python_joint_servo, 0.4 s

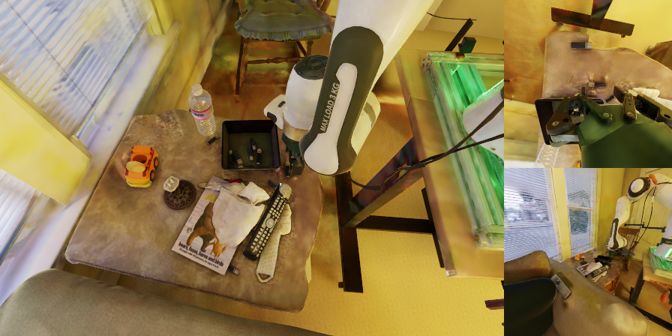R joints 4 53 4 -133 35 186 -36, 417 13 56, 0 0 -100, -16 99 0, 70. Camera 496 383 721, 4 -45 -89, -100 -9 0
arm.servo_j([0.070, 0.931, 0.066, -2.314, 0.603, 3.251, -0.633])
arm.gripper.move(0.070)

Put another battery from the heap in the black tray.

arm.servo_j([0.070, 0.950, 0.067, -2.298, 0.607, 3.255, -0.628])
